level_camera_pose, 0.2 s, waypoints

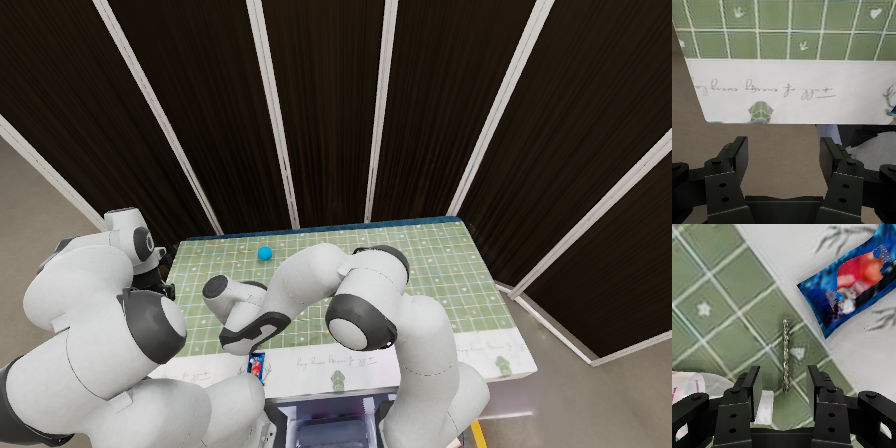R -323 975 344, 0 100 -1, -52 0 -86, 32. L -563 816 351, 5 88 -47, 100 0 9, 50. Camera 1064, -1 76 65, 100 2 0
R419744336500600499448500414032 L359704338505588453600500509050

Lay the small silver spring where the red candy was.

R420752335500600499448500414032
